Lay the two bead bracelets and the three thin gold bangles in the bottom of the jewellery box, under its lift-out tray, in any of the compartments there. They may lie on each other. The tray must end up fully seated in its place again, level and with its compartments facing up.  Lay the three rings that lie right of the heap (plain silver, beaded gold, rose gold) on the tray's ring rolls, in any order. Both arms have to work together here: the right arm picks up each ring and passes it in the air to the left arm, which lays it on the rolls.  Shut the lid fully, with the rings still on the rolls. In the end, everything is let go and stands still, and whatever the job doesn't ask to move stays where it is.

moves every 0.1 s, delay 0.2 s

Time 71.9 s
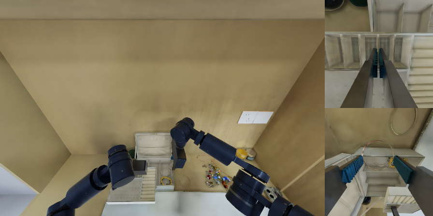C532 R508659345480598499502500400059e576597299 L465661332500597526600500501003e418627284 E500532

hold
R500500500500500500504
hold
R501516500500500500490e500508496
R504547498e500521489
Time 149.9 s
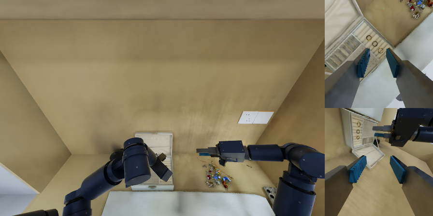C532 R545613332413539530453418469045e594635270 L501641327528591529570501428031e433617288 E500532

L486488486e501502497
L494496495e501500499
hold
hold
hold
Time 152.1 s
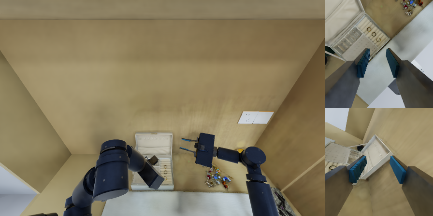C532 R529633362411513544536459584045e583637262 L495634320529591529570500429031e434619286 E500532

R488531509474508515500e492500495
R490527507478507513500e493500494
R492523504482506510500e495500496
R494517502487504507500e496500496
R496510501493502504500e498500499
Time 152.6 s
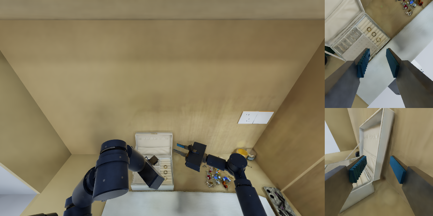C532 R523648367415512552553512584045e579637259 L495634320529591529570500429031e434619286 E500532

R498503501497501501500e499500500
hold
hold
hold
hold
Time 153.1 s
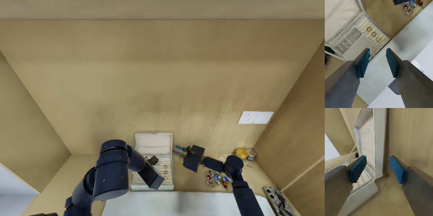C532 R522651367416513553554519582045e578637258 L495634320529591529570500429031e434619286 E500532

R494501502
R489502505
R492501504
R492500505e507501503
R489501506e508500504
R493502504
R495497500506499501500
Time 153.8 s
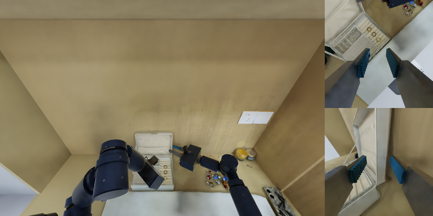C532 R517652369416513553554520582045e578637259 L495634320529591529570500429031e434619286 E500532

R495494498511498501500
R497491495514497501500
R499489492516496500500e513504500
R500493495508498500500e512503499
R500493496507498501500
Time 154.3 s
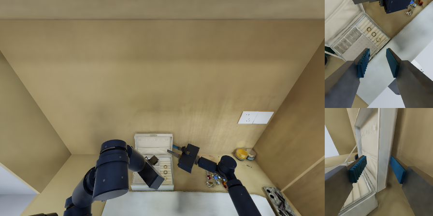C532 R514648368414501550550501586045e580637260 L495634320529591529570500429031e434619286 E500532

R500491492512496500500
R500491493510496500500
R500491493508496500500
R500490491510495499500
R500492492509495499500e511499507
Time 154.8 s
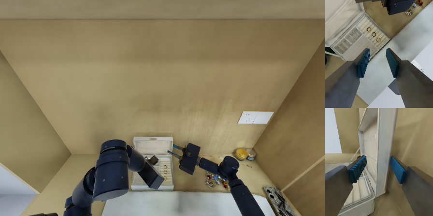C532 R514645364411493545545487588045e584638261 L495634320529591529570500429031e434619286 E500532

R500493492508495499500e511499507
R501492490510495499500
R500493491508495499500
R500495490508495499500
R500495488511495498500
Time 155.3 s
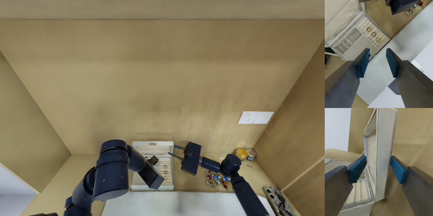C532 R514641359407488534536470588045e588637264 L495634320529591529570500429031e434619286 E500532

R500496490508495498500
R500497489508495498500
R501497487510495497500
R501498489508496498500
R500499489508496497500
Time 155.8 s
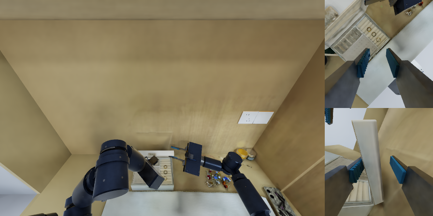C532 R514639352403487523526453584045e590637267 L495634320529591529570500429031e434619286 E500532

R500499487510495496500
R500500489508495497500
R500501489508496497500
R500502487510495496500
R500503489508496497500
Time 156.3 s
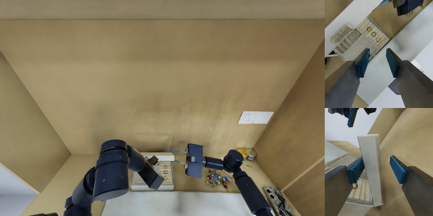C532 R514639346401490513516438577045e592636268 L495634320529591529570500429031e434619286 E500532

R501503490508496497500
R500505488510495496500
R500504490508497496500
R500505490508497496500
R500508488510496495500
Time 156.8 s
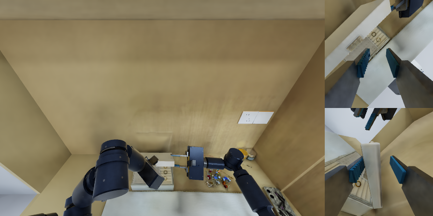C532 R514640340400496504506425565045e594636269 L495634320529591529570500429031e434619286 E500532

R501506491508497495500
R501507491508497495500
R500509490510496495500
R500508492508497496500
R500508492508498496500
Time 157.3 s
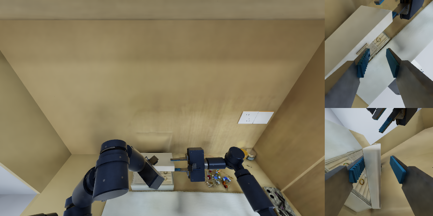C532 R514644334400505497494414551045e595636268 L495634320529591529570500429031e434619286 E500532

R500510491510498495500
R500509493508498495500
R501509494508498495500
R501511493510498495500
R500510494508499496500
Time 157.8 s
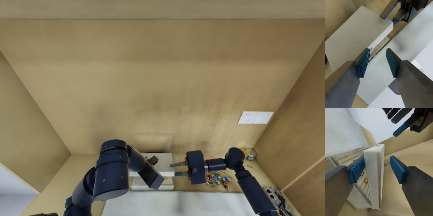C532 R514649331401514495485408535045e595637266 L495634320529591529570500429031e434619286 E500532

R501510495508499497500
R501512494510499496500
R501510495508499496500
R503509497507499497500
R504509497507500498500
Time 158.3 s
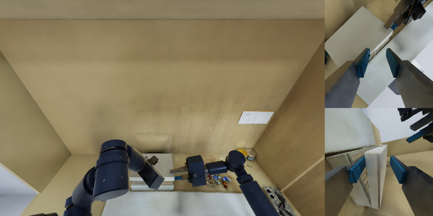C532 R515655327403523495477405519045e596639262 L495634320529591529570500429031e434619286 E500532

R503507498505500498500
R505503499
R507501500
R507501500
R506500500
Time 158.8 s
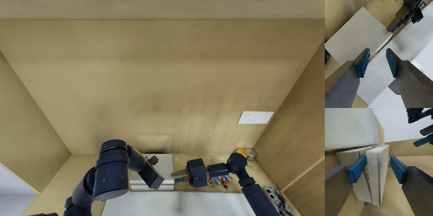C532 R517658327403526497474404511045e597640260 L495634320529591529570500429031e434619286 E500532

R506500500
R505499500
R505498500
R505499500
R504499500
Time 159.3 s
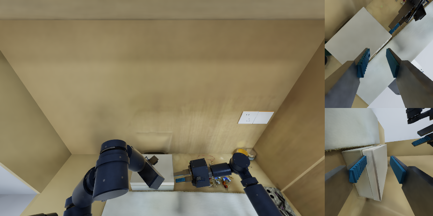C532 R520657327403526497474404511045e599640260 L495634320529591529570500429031e434619286 E500532

R503499500
R502499501
R502499500
R503499500
R503499500
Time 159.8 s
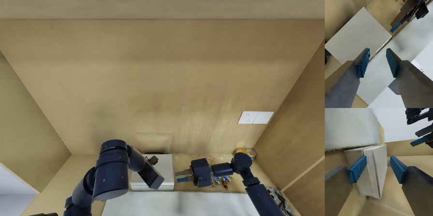C532 R522657327403526497474404511045e599640260 L495634320529591529570500429031e434619286 E500532

R502499500
R502499500
R503499500
R503500501
R502499501
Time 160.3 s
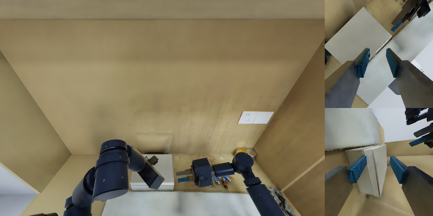C532 R523657326403526497474404511045e600640260 L495634320529591529570500429031e434619286 E500532

R502499500
R502499500
R502499500
R502500500
hold
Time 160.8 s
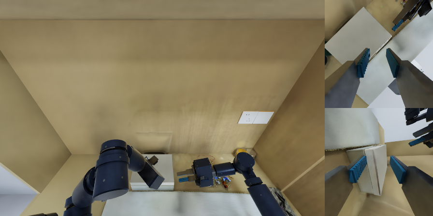C532 R524656326403526497474404511045e601640260 L495634320529591529570500429031e434619286 E500532

hold
hold
hold
hold
hold
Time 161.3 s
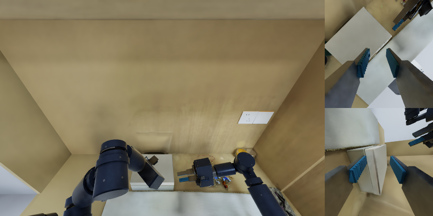C532 R524656326403526497474404511045e601640260 L495634320529591529570500429031e434619286 E500532

hold
hold
hold
hold
hold
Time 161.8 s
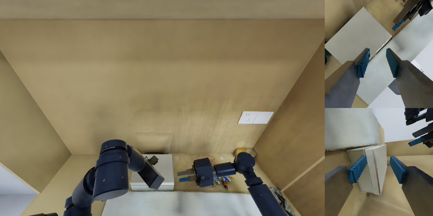C532 R524656326403526497474404511045e601640260 L495634320529591529570500429031e434619286 E500532

hold
hold
hold
hold
hold
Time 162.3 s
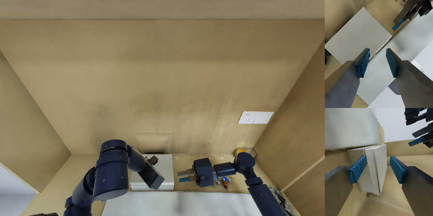C532 R524656326403526497474404511045e601640260 L495634320529591529570500429031e434619286 E500532

done
